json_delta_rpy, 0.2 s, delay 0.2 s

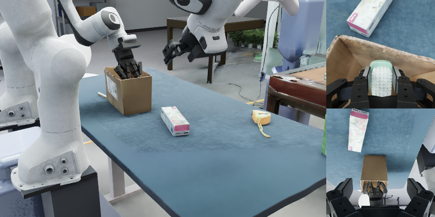R 354 -339 306, 4 71 -70, -100 6 0, 76. L 410 51 129, 7 -53 -85, -99 -14 1, 30. Camera -253 -1166 539, 52 78 -36, 83 -55 -1

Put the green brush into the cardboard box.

{"left": {"position": {"x": 1.3, "y": -0.5, "z": -0.4}, "grip": 0.51}}
